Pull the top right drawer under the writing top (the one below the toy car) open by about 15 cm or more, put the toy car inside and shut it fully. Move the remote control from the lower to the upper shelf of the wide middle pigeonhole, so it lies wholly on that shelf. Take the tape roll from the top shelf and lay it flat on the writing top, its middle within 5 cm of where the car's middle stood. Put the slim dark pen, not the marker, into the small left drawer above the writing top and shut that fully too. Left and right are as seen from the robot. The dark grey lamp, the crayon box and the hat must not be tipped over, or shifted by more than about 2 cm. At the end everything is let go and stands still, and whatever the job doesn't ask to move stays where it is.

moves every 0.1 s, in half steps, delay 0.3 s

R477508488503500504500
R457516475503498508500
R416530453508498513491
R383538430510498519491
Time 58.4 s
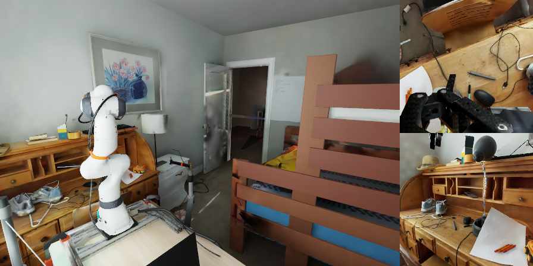C512 R314594600499598482417489445089e372521507

R362544412513498524487
R356546403515498526494
R357546400515498528489
R360546402513500528494
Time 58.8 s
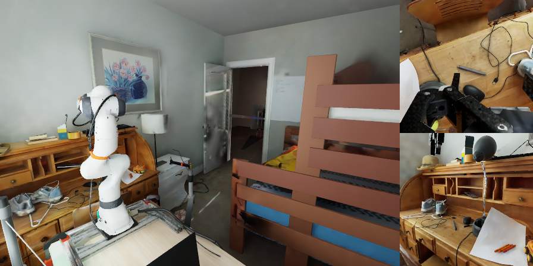C512 R302599596494599485420486442079e372521506

R360548404513500528489
R361548406513500528494
R357550407513498528488
R353552409513498528494
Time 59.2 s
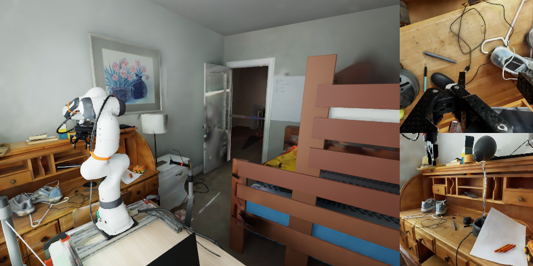C512 R281605584483598492423482438067e373521502

R348556416513498528490
R346562425511498526500
R344566435511498526492
R342568446511498526500
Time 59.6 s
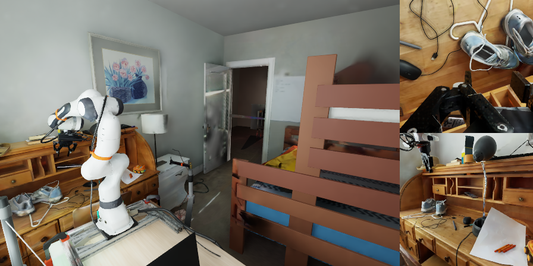C512 R255614568468595500429476434054e370521502

R341572456511498528500
R339572463511498528500
R332574472511498528500
R325576479511496528500
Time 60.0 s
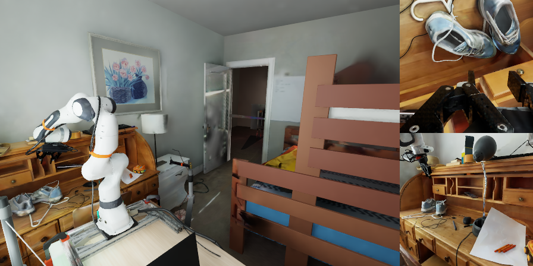C512 R232623557455589507435472430047e359522507

R320582484513496528500
R315586488513496528500
R337586498510496523500
R359582508509498515500
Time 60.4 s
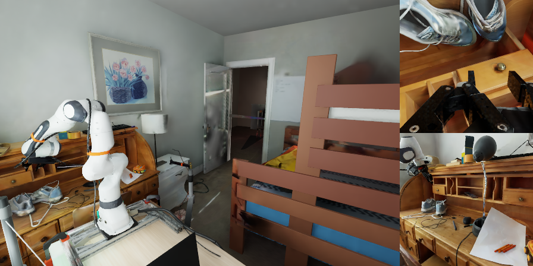C512 R210634552442580512441468426047e340527514

R388570521506500509500
R407556525503500508500
R425540522
R439532520
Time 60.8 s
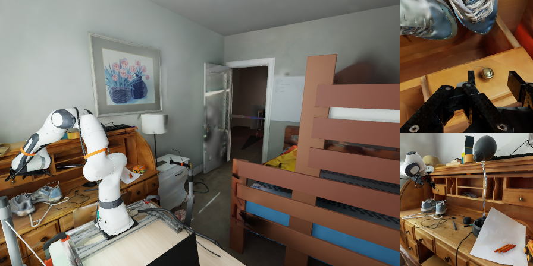C512 R190647549434574514446466423047e319539520

R456518514
R470506512
R481498508
R487494506
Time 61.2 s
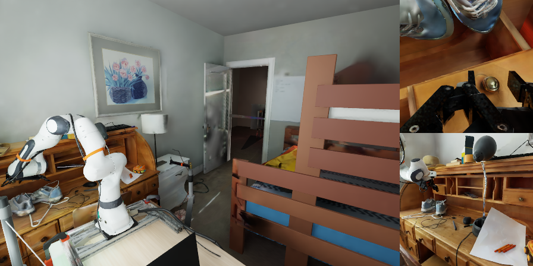C512 R181655551433573514446466423047e311548522

R489494506
R493496505
R494500503
hold
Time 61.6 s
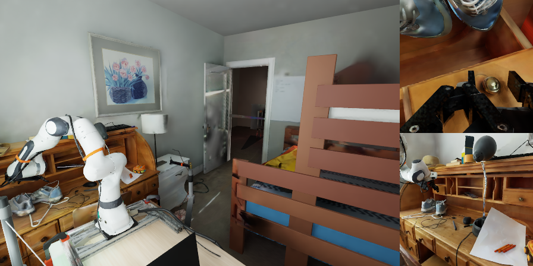C512 R179655552432572514447465423047e309550522

hold
hold
hold
hold
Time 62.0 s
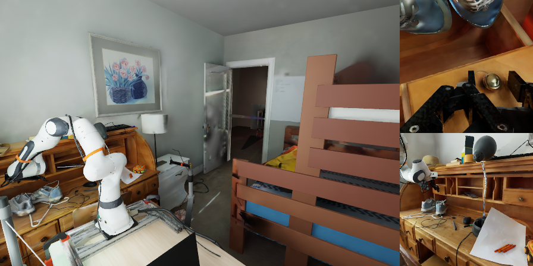C512 R178655553432572515447466423047e309550522

R502500500500500500460
R502500500500500498460
R502500500500500498460
R502500500500500498467
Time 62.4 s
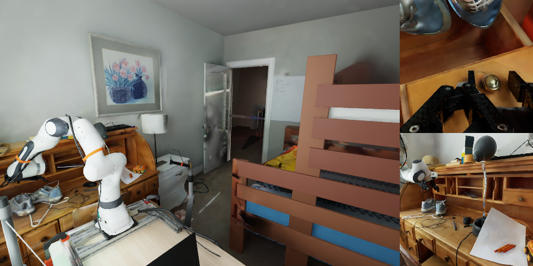C512 R178655552432572515447465423045e308550522

R502500500500500498477
R502500500500500498478
R502500500500500498478
hold
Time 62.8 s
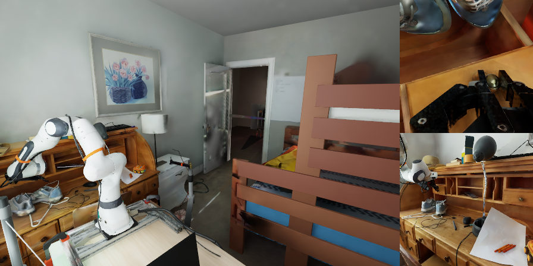C512 R178655553432572515447466423023e308550522

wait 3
R522500486
R544500472
R569500453
R594500436
R610500425
R619500419
R614500422497500494490
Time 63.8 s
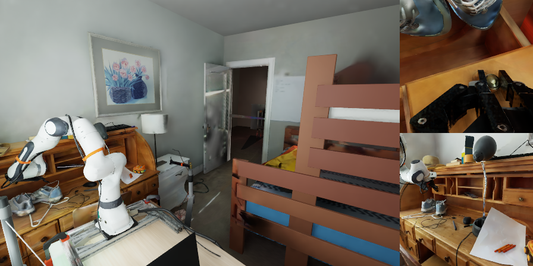C512 R179655552431571516447466423023e309550521

R607500427497500494490
R581500444497500494490
R558500461497500494490
R540500472
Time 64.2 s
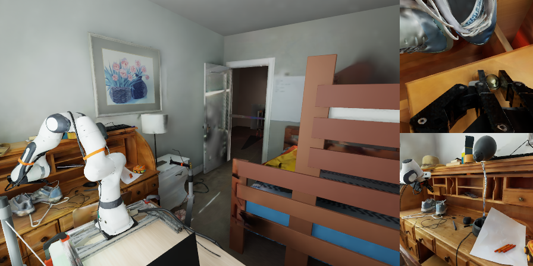C512 R192655543431570516447466422023e314543518

R529500480
R525500483
R523500483
R522500486
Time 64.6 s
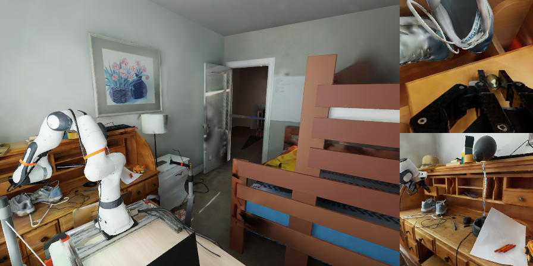C512 R197655539431571516447466422023e317540516

R517500491
R509500494
R508500497
R508500497500498498514
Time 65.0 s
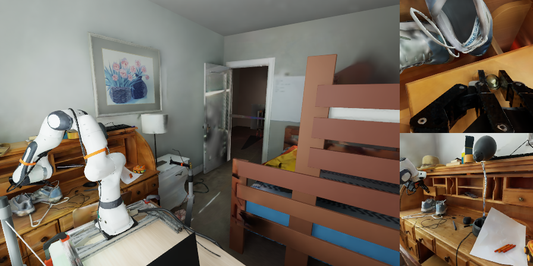C512 R199655537432571515446465423023e318539515

R508500497500498498514
R508500497500498498514
R506498499500498498506
R500494510
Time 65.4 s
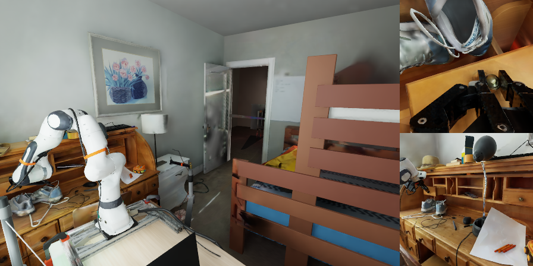C512 R200655537432572515446465423027e318539515

R497494515
R496496513
R495500507
R494500499
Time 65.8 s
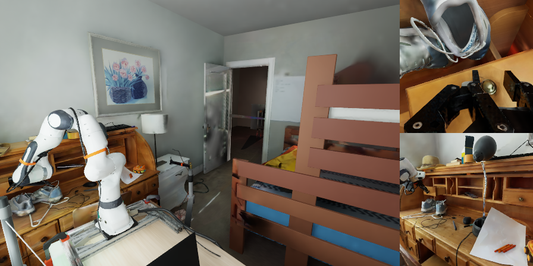C512 R201655536432572515446465423037e319539515

R493502497
R493502497
R509484496
R528470495
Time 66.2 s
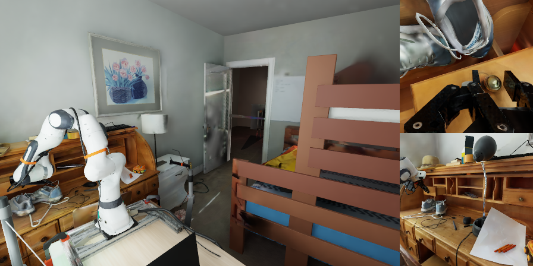C512 R201655537433572515446466423037e319538515

R553464513506494497500
R577466532511490492500
R596488578519480482500
R604508613526472475500
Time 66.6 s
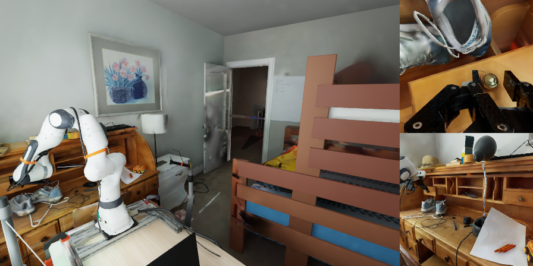C512 R202653537432572515447466423037e321537516

R607524639529468472500
R605534647531466472500
R600538642531466472494
R592538634531464472494
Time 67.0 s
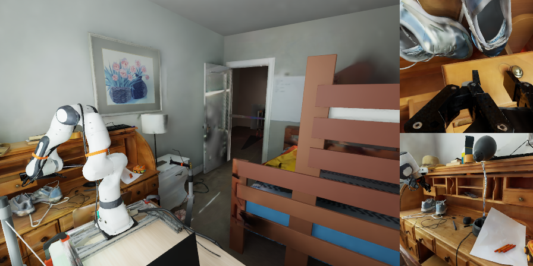C512 R213651548437576515453478414037e329533520

R590538622526464475495
R588538614522462478500
R589538606515464483500
R560530572506474491500
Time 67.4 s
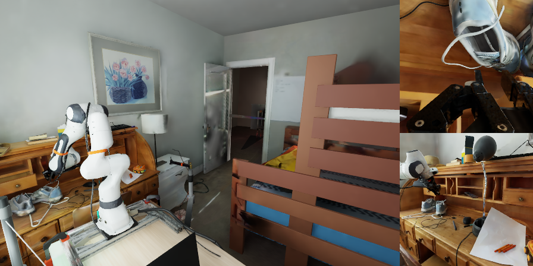C512 R227656570446582518465498406031e336532529

R562530570503474495500
R571532562497472496500
R551524545496478501500
R569526554492478503500
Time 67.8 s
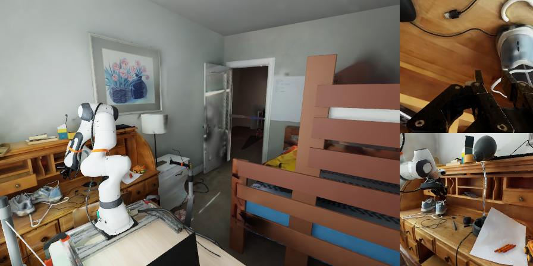C512 R246662589454587518484512402030e348533541

R584530558489474504500
R604534566486470503500
R612534577485468507500
R611534583483468509500
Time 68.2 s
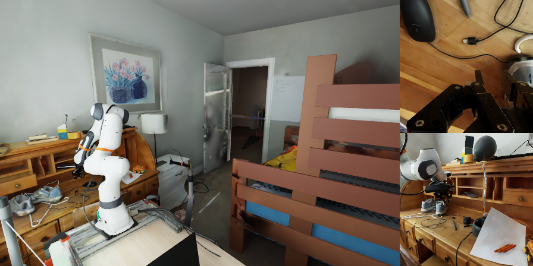C512 R260667598458590512496512401030e362537551

R580544569486470511500
R549554556486472511500
R509560535490476510500
R486564523491480508500
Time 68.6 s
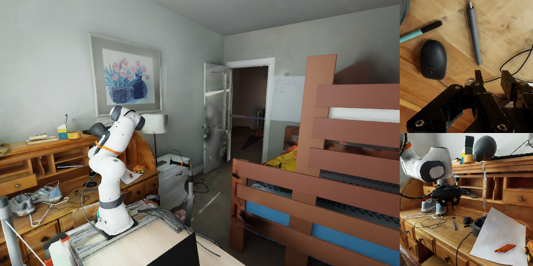C512 R283673609462593500513505401030e383545559

R474548513495488507500
R471532509499494504500
R473518507
R479512508
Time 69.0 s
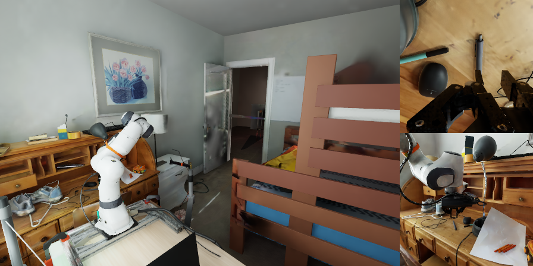C512 R291681615461591490525500403030e395556565

R483510509
R485510509
R487510506
R489506504
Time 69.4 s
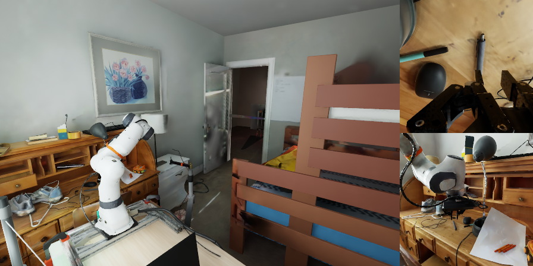C512 R289683615460591488527499404030e395559568

R491504504
R494500503
R496498503
hold
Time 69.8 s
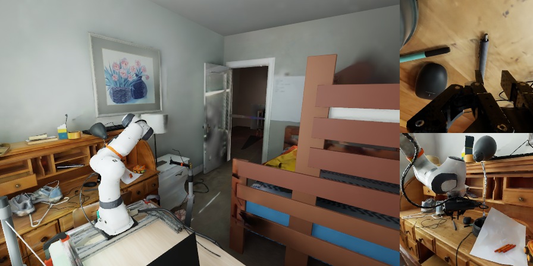C512 R288684615461591488528500404030e393560569

hold
hold
hold
hold
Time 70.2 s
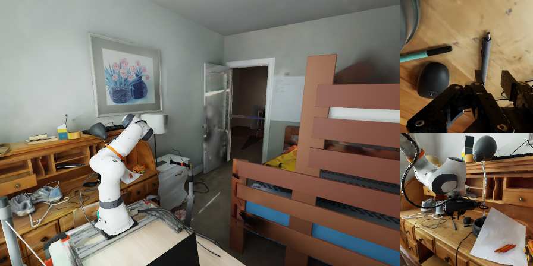C512 R287684616460591489527500404030e393561569

R501518496
R503536493
R502554491
R498562490
R497558492
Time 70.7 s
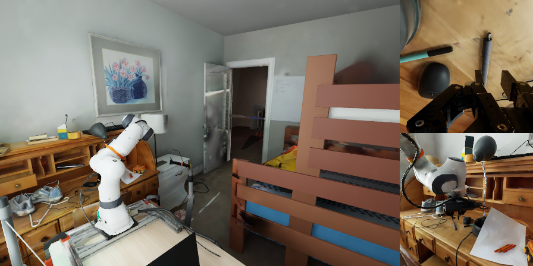C512 R287685616460591489526500403030e393561570

R494552499
R494540503
R495532505
R495522507
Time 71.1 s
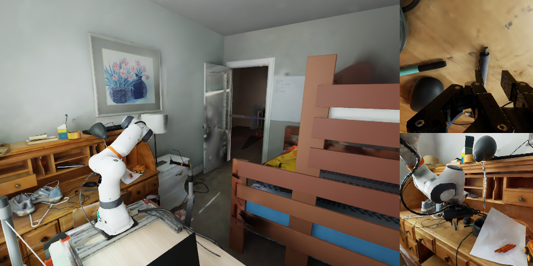C512 R288692614460591489526500404030e391564572

R497518507
R497512505
R497508505
R496506503
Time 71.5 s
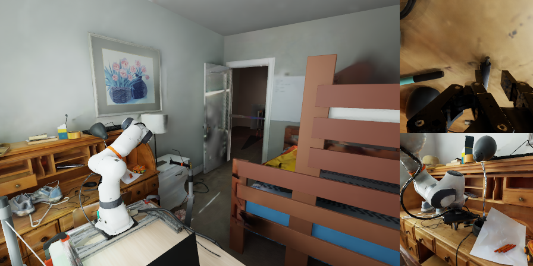C512 R288698614459591489526500404030e390567574

R497504505
R499504504
R498504502
R498504502
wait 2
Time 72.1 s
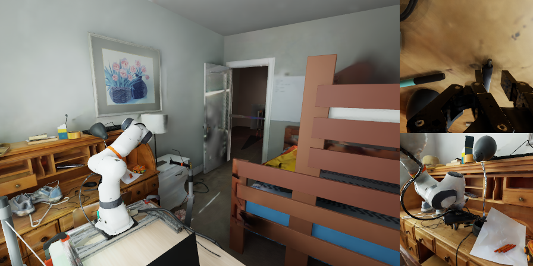C512 R288699615459591489526500403030e390568575

hold
hold
hold
R500500500498500500470
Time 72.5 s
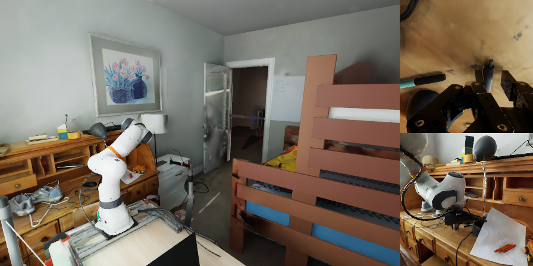C512 R287699615460591489526500404030e389568575

R500498500498500500470
R500498500498500500473
R502498498498500500484
R502498498498500500491
R502498498498500500491
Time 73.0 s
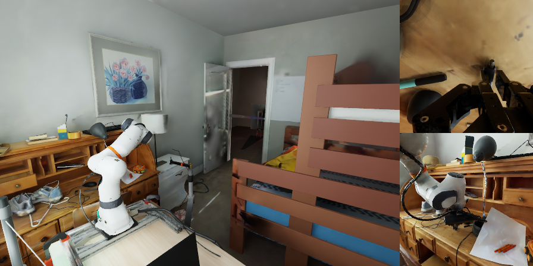C512 R287699615459591489526500403017e389568575

R502498498498500500491
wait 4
R500474498
R500452498
R495428497
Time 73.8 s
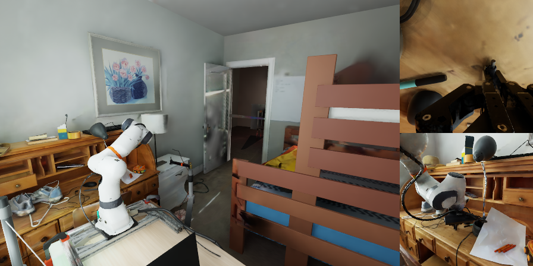C512 R288699615459591489526500403010e390568575

R497416492502500500491
R482408479508498499491
R466404468514498499491
R434402451520500500491
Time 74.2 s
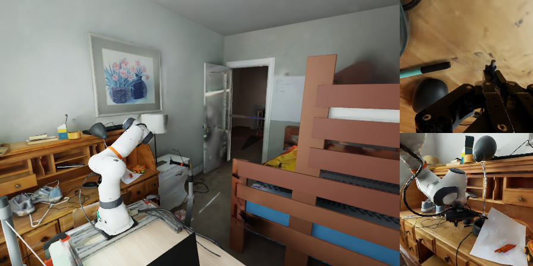C512 R285693616457590488525499403010e392567574

R406400442527502503491
R389400437531504504491
R382400436535504504491
R382398443537506503491
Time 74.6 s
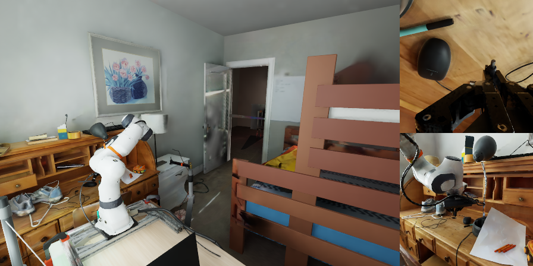C512 R279681614454588491526504404010e392561570

R385396448540506505491
R388394454542506505491
R388392458544506506491
R398390454545502504491
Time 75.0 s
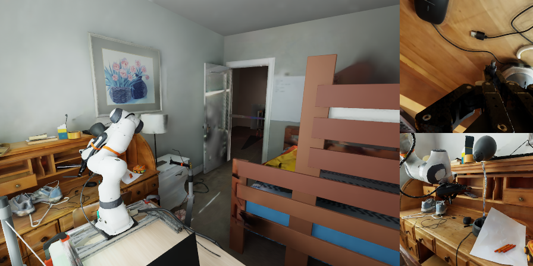C512 R258666603448585501525516404010e378549565

R429404470537502503491
R442406474535498504491
R458414483531498504491
R463426476531494502491
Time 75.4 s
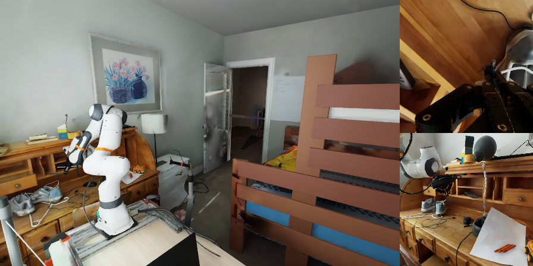C512 R237654592446583516525534409010e354537549

R466432470527490503491
R456422447533484500491
R452414426542474494491
R451408409549466489491
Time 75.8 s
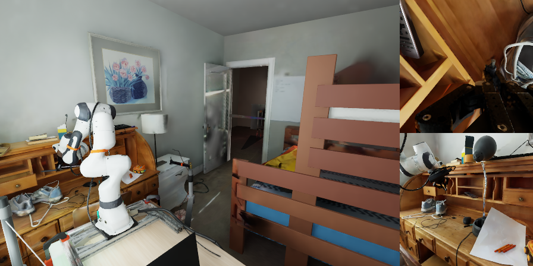C512 R230645588446580526528546416010e344531534

R450404397556460484491
R452406393560456481491
R453424409554456484491
R450444426548456487491
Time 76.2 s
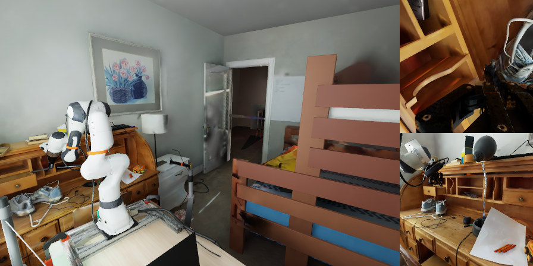C512 R222637577446577534542560432010e342528524

R447468453539456491491
R442488474531458492491
R430506486526458495491
R417520489522456496491
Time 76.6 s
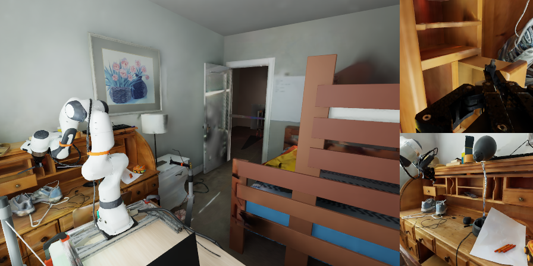C512 R214627562444572541559570460010e344526517

R414530487519458494491
R418534485519458494491
R428532483521462492491
R438530481523464492491
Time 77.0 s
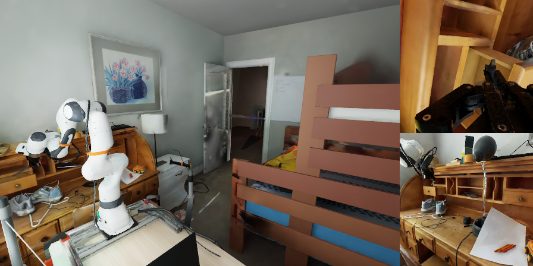C512 R207627560439568541567572481010e339528519

R446528482523464490491
R450526483524466489491
R452526484526468489491
R455526486528468489491
